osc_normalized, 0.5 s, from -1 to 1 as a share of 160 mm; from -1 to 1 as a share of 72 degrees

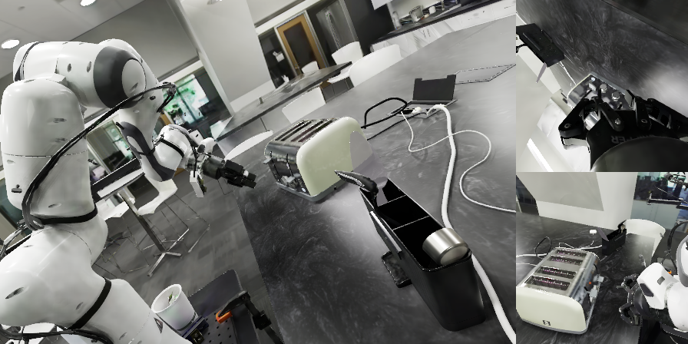R 404 332 113, 58 -46 -67, -11 77 -63, 57. Camera 311 -536 407, 13 94 -30, 84 -27 -47

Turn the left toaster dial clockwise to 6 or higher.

[0.002, -0.003, -0.006, -0.001, 0.001, -0.002, -0.30]
